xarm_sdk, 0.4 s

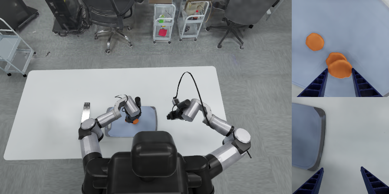R 359 -183 125, 20 27 -94, 21 -95 -23, 70. L 369 85 36, 0 0 -100, 59 -81 0, 45. Camera 13 -3 1275, 40 0 -92, -2 -100 -1
right.set_servo_cartesian([358.6, -183.2, 125.3, -166.2, -14.6, 9.0])
right.set_gripper_position(576)
left.set_servo_cartesian([369.1, 85.4, 35.8, 179.9, 0.0, 36.2])
left.set_gripper_position(373)

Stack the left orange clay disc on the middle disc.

right.set_servo_cartesian([358.7, -183.4, 125.1, -166.2, -14.6, 9.0])
left.set_servo_cartesian([369.9, 97.9, 33.5, 179.8, 0.0, 36.2])
left.set_gripper_position(311)
